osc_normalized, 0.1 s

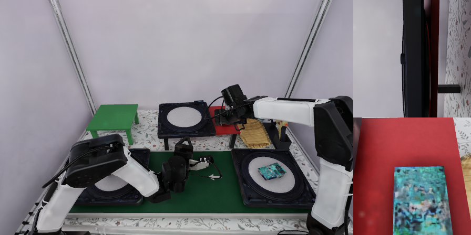R 462 -206 155, 71 3 -71, 4 -100 1, 79. L 313 -21 137, 98 -20 1, 1 2 -100, 64. Camera -200 -4 667, 80 3 -60, 2 -100 -2

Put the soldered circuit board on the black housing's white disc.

[0.010, 0.000, -0.015, 0.000, 0.000, 0.000, -0.80, 0.000, 0.000, 0.000, 0.000, 0.000, 0.000, -0.46]
